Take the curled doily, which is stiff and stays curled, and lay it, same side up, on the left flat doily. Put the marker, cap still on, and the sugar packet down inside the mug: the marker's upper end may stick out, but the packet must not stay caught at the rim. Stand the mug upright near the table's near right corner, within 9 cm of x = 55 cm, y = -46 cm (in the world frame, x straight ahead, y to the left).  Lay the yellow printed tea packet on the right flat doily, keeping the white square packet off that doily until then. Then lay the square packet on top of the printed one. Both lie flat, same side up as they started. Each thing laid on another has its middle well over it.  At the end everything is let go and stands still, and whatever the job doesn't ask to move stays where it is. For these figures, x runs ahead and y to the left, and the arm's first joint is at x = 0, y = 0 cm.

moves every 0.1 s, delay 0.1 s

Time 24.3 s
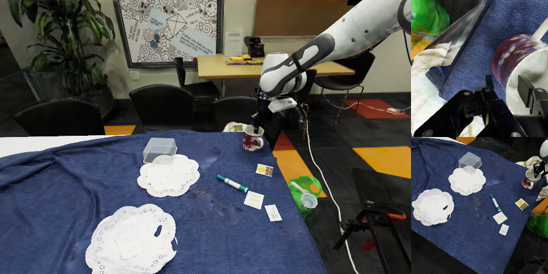C534 R562634450494600497415493448036e618507364

hold
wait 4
R501486499
R501473499
R501455496501501500500
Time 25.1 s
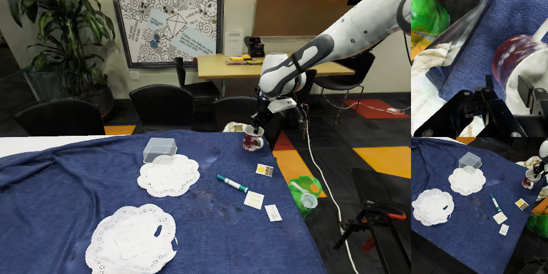C534 R562633450495600497415494447036e618506363

R502441490501502500500
R502445460504505500506
R502455431506509500506
R502474406509511501508
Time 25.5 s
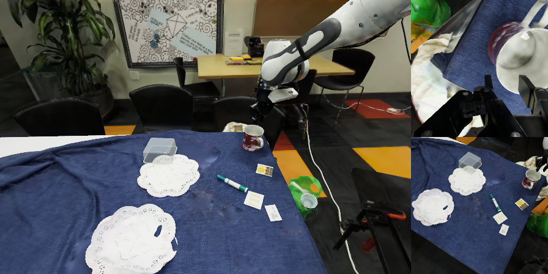C534 R559621450492600502414494449040e618498360

R506488391511512501500
R511498385512513501507
R514503386513513501505
R513505388513512501509
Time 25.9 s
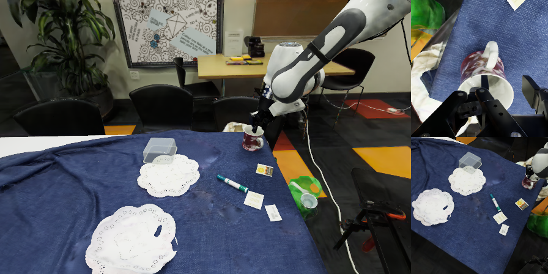C534 R555619426491598515409497459049e613481346

R511506394512511502500
R509502419508508502500
R507505425507508503500
R508503446505506502500
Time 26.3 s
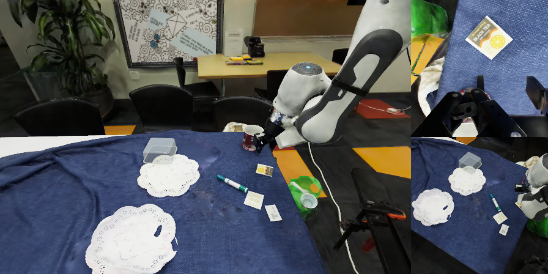C534 R555623400492596528405501469055e600474327

R507509439507508502500
R507509451505506502500
R505518438507508502500
R504526427509510503500
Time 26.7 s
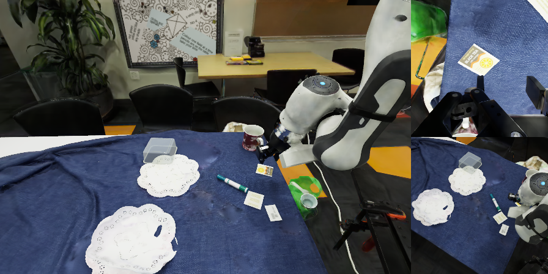C534 R554623385492593536403501475055e591475310

R505533420511511503500
R506538418513511502500
R508537432512509501500
R510534448512508501500
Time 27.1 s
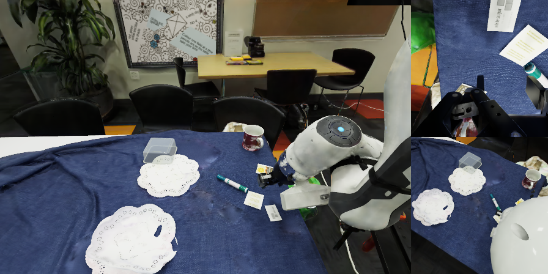C534 R552631361493589545401500486055e581484284

R511524474508506501500
R512515492505504500500
R511509503501503499500
R510505507
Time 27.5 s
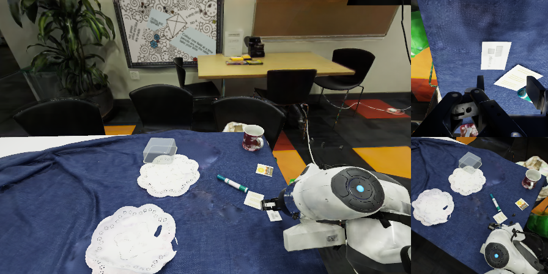C534 R552637350494584553401500489055e579495263

R509504504
R510506501
R509506498
R507506496
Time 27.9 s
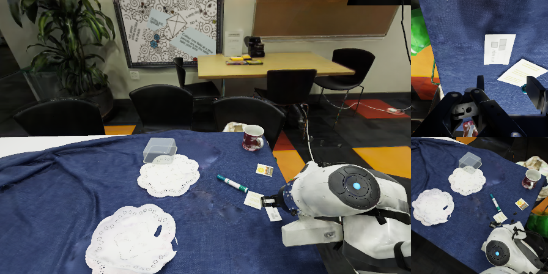C534 R553637352495584554400500491055e578496264

R505505494
R503503495
R501501496
R501499498
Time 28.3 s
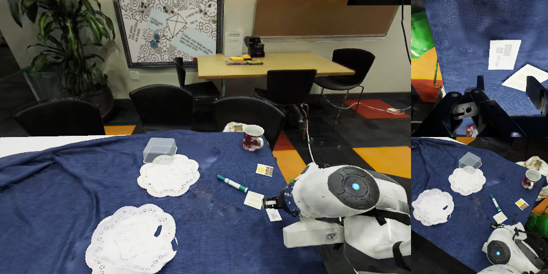C534 R554639352496585553400500492055e577496265

R501498499
R501498499
R500498499
R500498499
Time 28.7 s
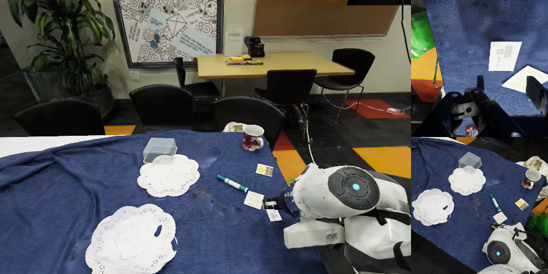C534 R554639351496585553400501491055e577496265

R500498499
hold
hold
hold
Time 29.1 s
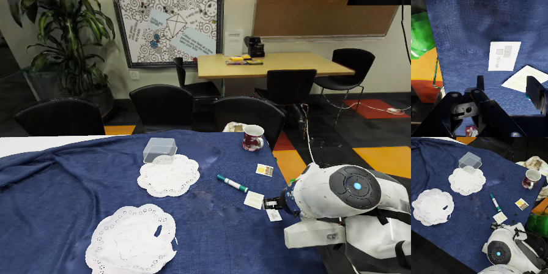C534 R554638351496585552400500491055e578495265

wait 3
R499509496501499500500
R498517491
R498526492
R498532496
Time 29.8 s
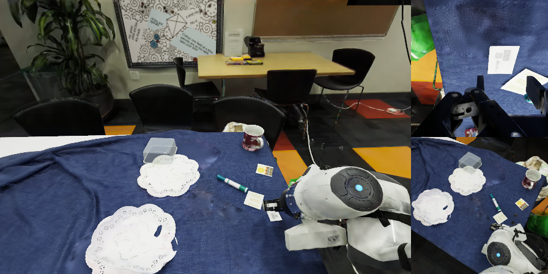C534 R554640349496586551400500491055e578496265

R497531502
R497528506
R496521507
R496515507
